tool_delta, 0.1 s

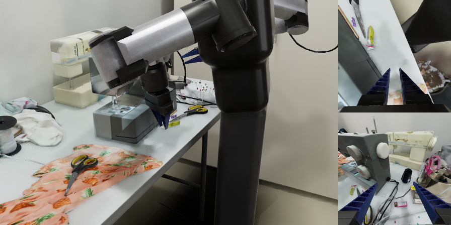R 70 396 1541, -96 28 -10, -10 1 99, 103. L -18 522 1117, 20 96 19, 61 3 -79, 28. Camera 586, 0 39 92, 100 0 0

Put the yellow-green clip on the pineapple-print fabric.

L542460526507496499499
